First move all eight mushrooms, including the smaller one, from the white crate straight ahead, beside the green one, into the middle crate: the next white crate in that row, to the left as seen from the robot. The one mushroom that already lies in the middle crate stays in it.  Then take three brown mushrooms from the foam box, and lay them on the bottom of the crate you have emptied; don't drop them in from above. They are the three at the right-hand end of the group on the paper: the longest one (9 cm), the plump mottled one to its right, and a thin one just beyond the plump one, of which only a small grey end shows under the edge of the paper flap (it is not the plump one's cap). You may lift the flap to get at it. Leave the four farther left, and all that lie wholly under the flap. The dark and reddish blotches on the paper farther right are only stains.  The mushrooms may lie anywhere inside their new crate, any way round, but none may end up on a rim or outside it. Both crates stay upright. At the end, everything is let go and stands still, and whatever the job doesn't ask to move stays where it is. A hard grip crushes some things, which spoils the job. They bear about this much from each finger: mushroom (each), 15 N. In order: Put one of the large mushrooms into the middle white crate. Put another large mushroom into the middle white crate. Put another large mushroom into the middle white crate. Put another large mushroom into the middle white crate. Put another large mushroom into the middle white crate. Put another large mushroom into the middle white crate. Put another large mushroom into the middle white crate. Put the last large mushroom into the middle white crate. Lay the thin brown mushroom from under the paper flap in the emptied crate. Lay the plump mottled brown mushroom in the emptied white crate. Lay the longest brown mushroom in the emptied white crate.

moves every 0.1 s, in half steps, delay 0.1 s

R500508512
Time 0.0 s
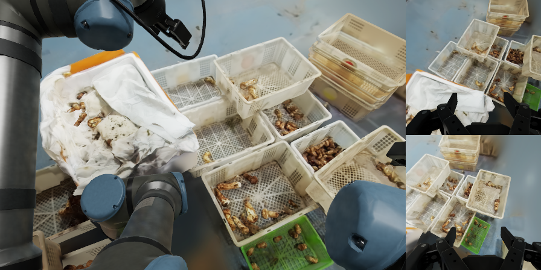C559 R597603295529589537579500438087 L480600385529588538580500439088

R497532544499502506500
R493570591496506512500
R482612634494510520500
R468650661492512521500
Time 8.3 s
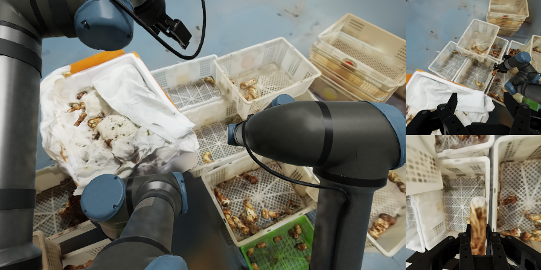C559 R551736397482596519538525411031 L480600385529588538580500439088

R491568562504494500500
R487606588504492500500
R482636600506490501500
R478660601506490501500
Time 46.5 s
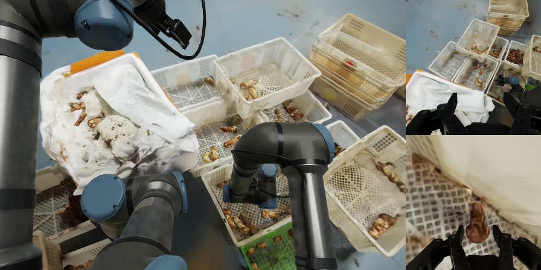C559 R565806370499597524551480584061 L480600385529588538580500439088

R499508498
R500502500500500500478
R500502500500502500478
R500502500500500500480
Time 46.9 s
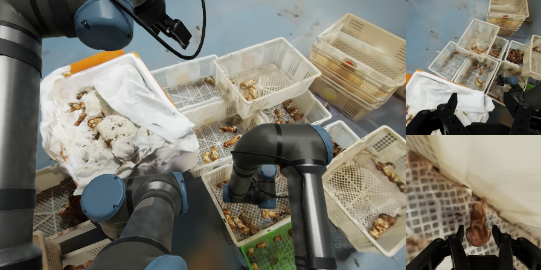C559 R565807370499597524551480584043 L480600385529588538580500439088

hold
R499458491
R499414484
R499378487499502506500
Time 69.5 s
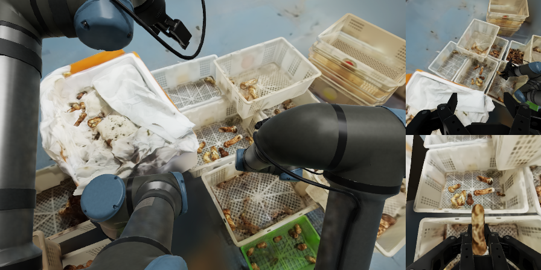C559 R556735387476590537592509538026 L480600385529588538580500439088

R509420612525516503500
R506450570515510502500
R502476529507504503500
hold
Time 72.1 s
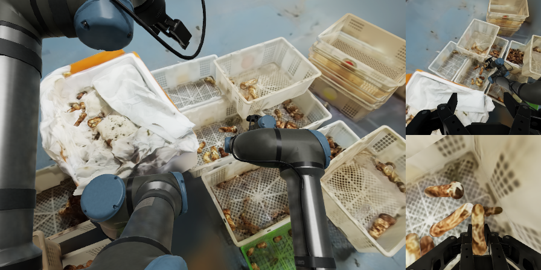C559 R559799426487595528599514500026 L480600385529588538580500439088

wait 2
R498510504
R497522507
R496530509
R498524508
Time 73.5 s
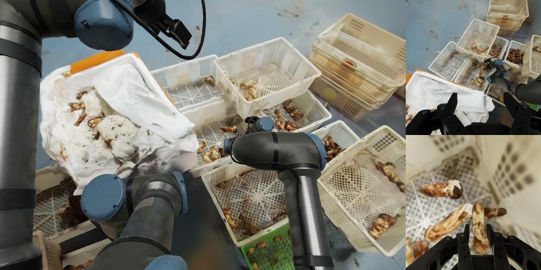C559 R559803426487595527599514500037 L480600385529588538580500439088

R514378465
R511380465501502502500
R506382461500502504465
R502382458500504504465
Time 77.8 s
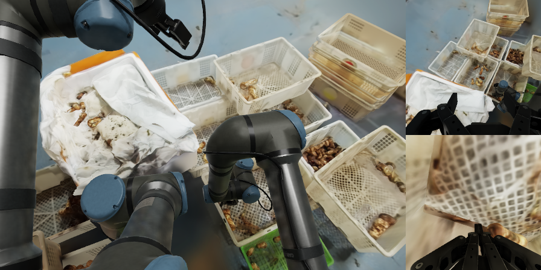C559 R521807335475592469578500437002 L480600385529588538580500439088

R516506483
R523500481
R527500486
R530500491
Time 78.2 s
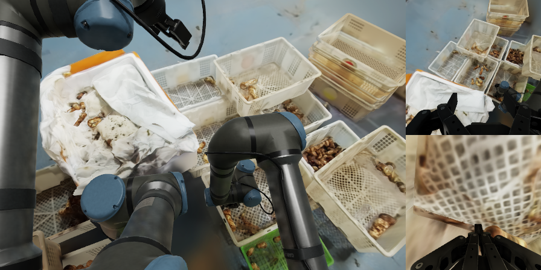C559 R524808332475592469578500437002 L480600385529588538580500439088

R534498493
R523498495
R523498495
R524498497
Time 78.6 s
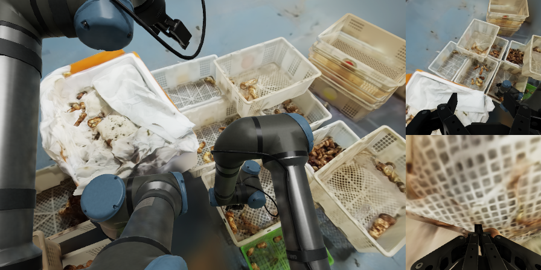C559 R529808331475592469578500437002 L480600385529588538580500439088

R532498494
R521498496
R523498495
R526498496
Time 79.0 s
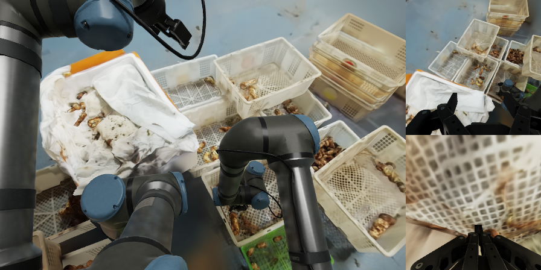C559 R534808330475592469578500437002 L480600385529588538580500439088

R532498494
R521498496
R517450508
R517402520
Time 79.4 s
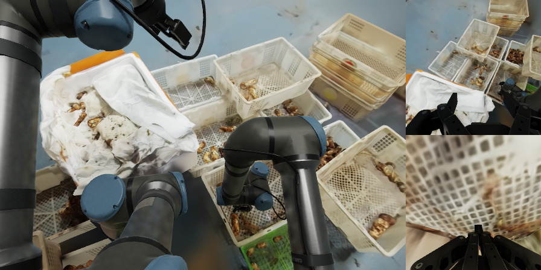C559 R538806329475592468578499437002 L480600385529588538580500439088

R514402519493490497540
R507440507487482494540
R500478500488484496538
R499488503496494498525
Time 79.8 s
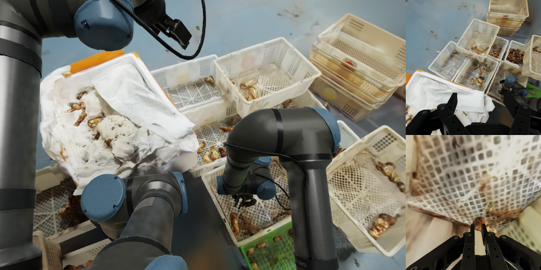C559 R540793331479590462582495443023 L480600385529588538580500439088

R499498503500498500512
R499498503
hold
hold
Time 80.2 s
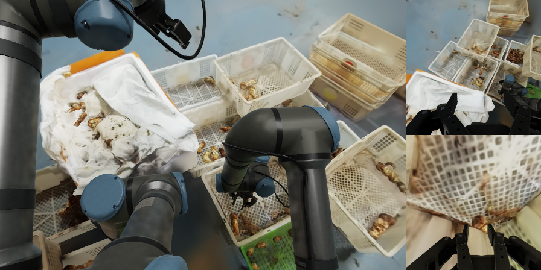C559 R540793331480590461583494444041 L480600385529588538580500439088

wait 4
R499502494501496502500
R499506475504482507500
R500512451508464516500
R502516431509450522500
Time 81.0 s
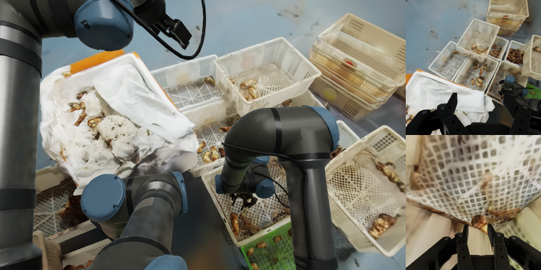C559 R540793327481590461588499453041 L480600385529588538580500439088

R501516426508446524500
R501512433508454521500
R501508452504468514500
R501504476503486508500
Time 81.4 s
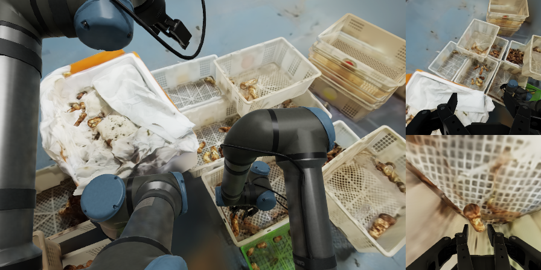C559 R540795317480590460597512479041 L480600385529588538580500439088

R500502493
R500502496
R500502496
R500502496
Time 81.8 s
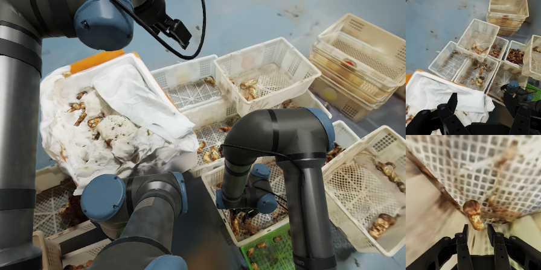C559 R540795315480589460598514483041 L480600385529588538580500439088

hold
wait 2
R501506497510496508500
R500510496519494516500
R499514494526490524500
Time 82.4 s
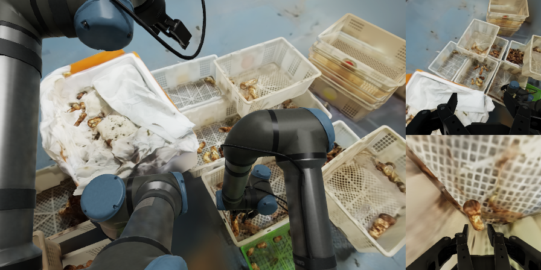C559 R540796314477591464597519486041 L480600385529588538580500439088

R497514495526490524500
R499514494526490524500
R499514494527492521500
R499514494527492521500
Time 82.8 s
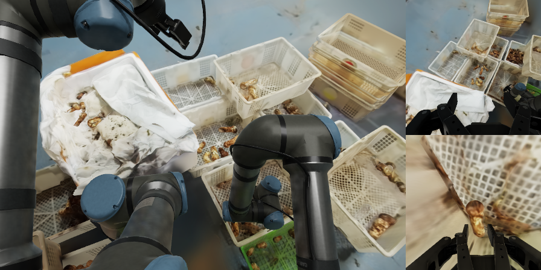C559 R539799314465591479593535496041 L480600385529588538580500439088

R497516495527490521500
R492520495522492517500
R488526496515496509500
R487530498510498505500
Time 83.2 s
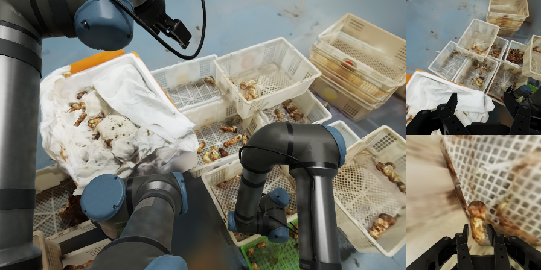C559 R538802313456589490589545506041 L480600385529588538580500439088

R487530498509496506500
R493518500506496506500
R497506499
R501500502502500499487
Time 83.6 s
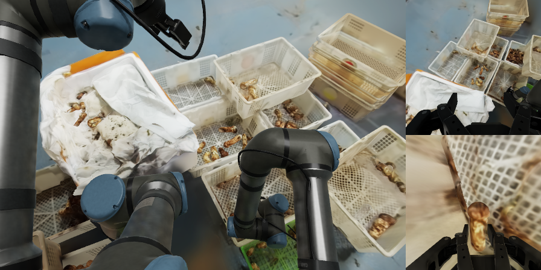C559 R536806312453588492588547509041 L480600385529588538580500439088

R501500502502500499487
R501500502500500500488
hold
R516460514502500499500
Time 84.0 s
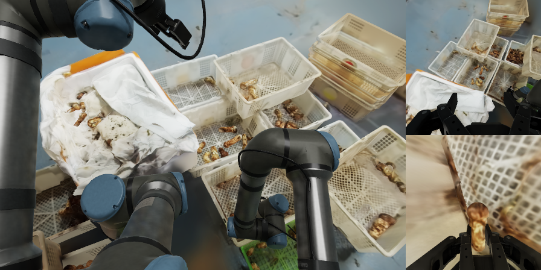C559 R537806312453588492588547509029 L480600385529588538580500439088

R531420530505500497500
R537394552510500496500
R528398565511500495500
R520404577515500493500
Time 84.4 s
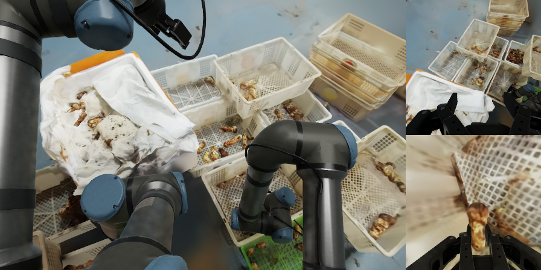C559 R541793318455589496588545511029 L480600385529588538580500439088

R513408581514498492500
R507412587515498490500
R506414588515498490500
R503418592518500491500
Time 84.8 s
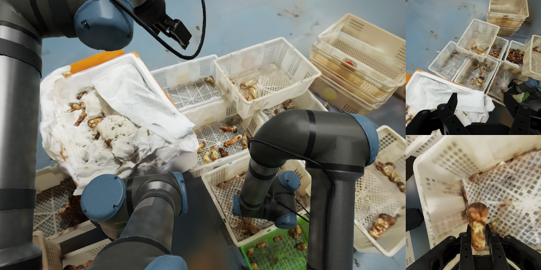C559 R544776333460591504591539516029 L480600385529588538580500439088

R500420594516500492500
R499422600518500491500
R497422601517500489500
R495424602517500489500
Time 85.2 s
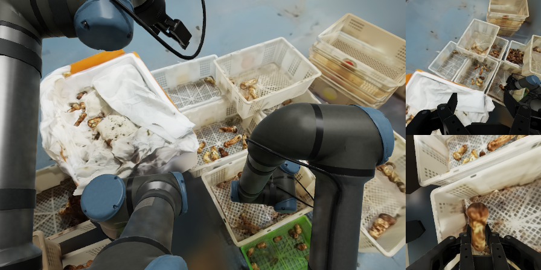C559 R544760353466593515593531520029 L480600385529588538580500439088

R492424601517498489500
R492426601520498490500
R492428601520498490500
R492428604520500490500
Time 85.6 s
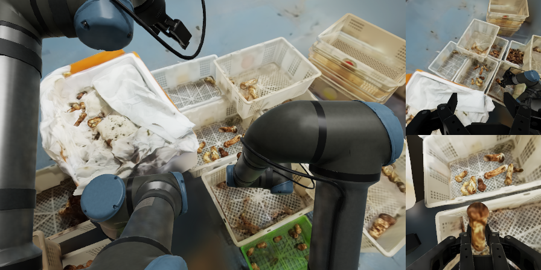C559 R543748369471593524594523524029 L480600385529588538580500439088

R490428605517500489500
R490430605519500488500
R490430605519500488500
R492456566512500493500
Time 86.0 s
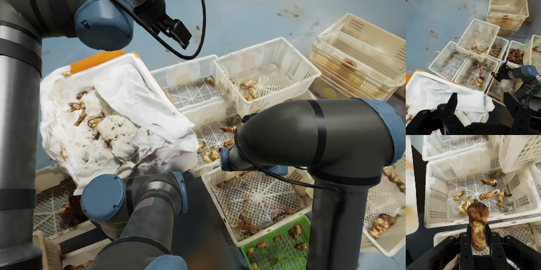C559 R541735388477591535596514526029 L480600385529588538580500439088

R496480528
hold
hold
hold
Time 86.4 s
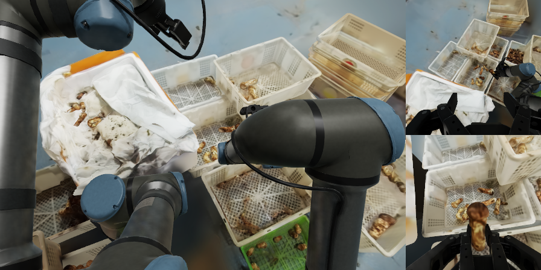C559 R541731394479590538596511527029 L480600385529588538580500439088

R502510511499498498500
R506544536499496494500
R513596567494494487500
R520648589493490481500
R523682594490488476500
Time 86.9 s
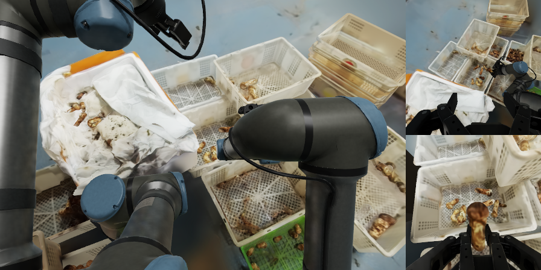C559 R543746405484592535595505530029 L480600385529588538580500439088

R527702585489486474500
R526706569487486475500
R525692548487486480500
R520656528489488483500
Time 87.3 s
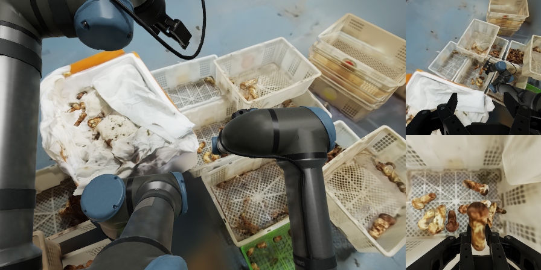C559 R548782418496596527592493538029 L480600385529588538580500439088

R513602513494492490500
R504546502497496495500
R500514500
hold
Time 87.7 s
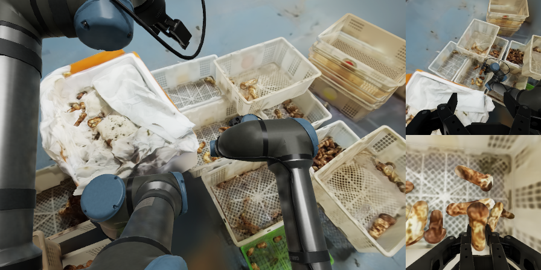C559 R549795420500597524590490542029 L480600385529588538580500439088

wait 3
R498514501
R500524504
R500532507
R501524506
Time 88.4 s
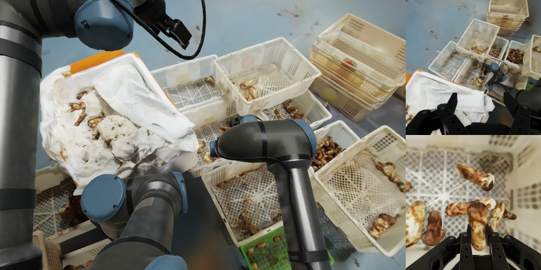C559 R549797421500597524590490542029 L480600385529588538580500439088

R501514502
hold
R502500499500500500511
R502500499500500500511
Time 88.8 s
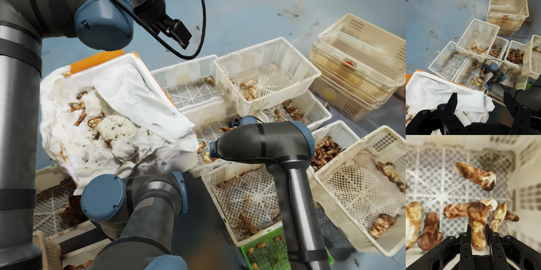C559 R549800421500597524590490542029 L480600385529588538580500439088

R502500499500500500510
hold
R502458485
R503414470
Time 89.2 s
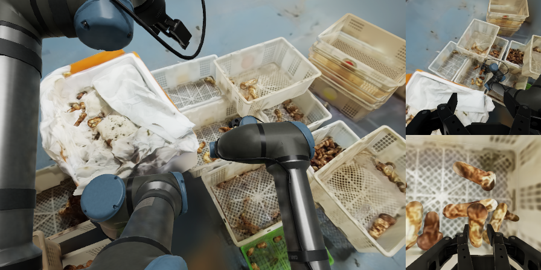C559 R549799421500597524590490542040 L480600385529588538580500439088

R506382456498502501500
R508384453
R512388443497504502500
R512390440498504501500
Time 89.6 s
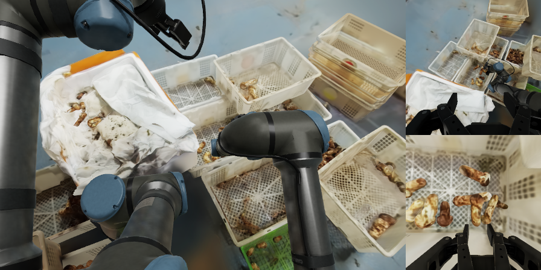C559 R551778411500597523591491541040 L480600385529588538580500439088

R512392436497506502500
R513396433497506502500
R514396432495506503500
R515398429497506502500
